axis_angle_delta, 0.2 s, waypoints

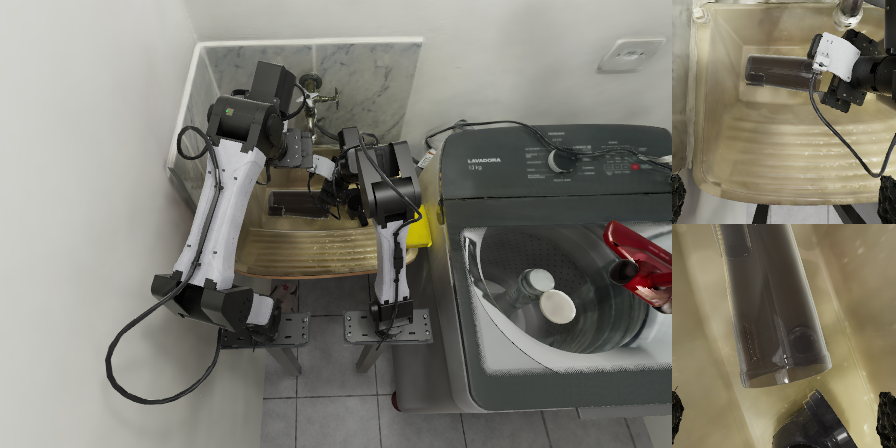R 417 -10 181, 25 42 -87, 94 -33 11, 94. L 274 87 511, 47 0 -88, 0 -100 0, 94. Camera -184 -5 1088, 47 -3 -88, -3 -100 1

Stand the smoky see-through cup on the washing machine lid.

right position: 0.1 2.9 -3.4; rotation: 0.17 -0.49 0.85 8.2
